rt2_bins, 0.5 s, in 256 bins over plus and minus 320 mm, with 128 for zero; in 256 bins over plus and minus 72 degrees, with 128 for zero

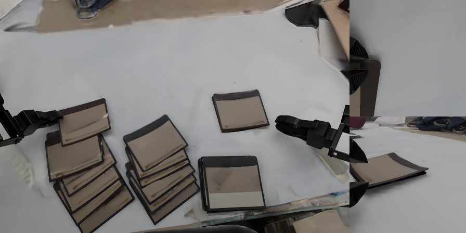R 406 -405 60, 64 62 -45, -26 -37 -89, 29. L 558 397 19, 51 -39 -76, 25 -78 57, 17. Camera 149 4 720, 45 -6 -89, -14 -99 0

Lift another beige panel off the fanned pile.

0 128 128 128 128 128 128 175 128 127 138 105 120 129 255
